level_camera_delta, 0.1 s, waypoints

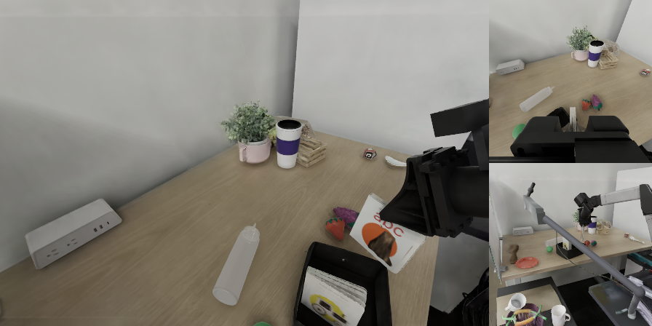R 218 258 243, -44 52 73, 87 6 49, 11. Camera 450, -2 53 85, 100 4 0

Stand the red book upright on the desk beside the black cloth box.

R515486517503500504489
